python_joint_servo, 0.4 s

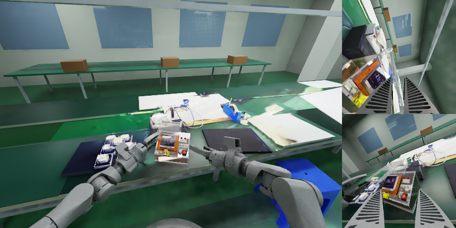R joints -87 -3 11 -130 18 -56 28, 405 -115 188, 78 51 -36, 37 -84 -40, 89. L joints 77 39 20 -97 -109 9 -17, 469 104 204, 84 -55 1, -13 -17 98, 29. Base. Camera -118 26 685, 87 0 -50, 0 -100 1
right.servo_j([-1.513, -0.046, 0.190, -2.277, 0.314, -0.974, 0.485])
right.gripper.move(0.089)
left.servo_j([1.336, 0.674, 0.357, -1.689, -1.895, 0.154, -0.292])
left.gripper.move(0.029)
base.move(0.000, 0.000, 0.000)

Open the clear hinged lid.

right.servo_j([-1.512, -0.038, 0.231, -2.230, 0.358, -0.943, 0.545])
left.servo_j([1.372, 0.686, 0.308, -1.828, -1.934, 0.118, -0.188])
left.gripper.move(0.030)
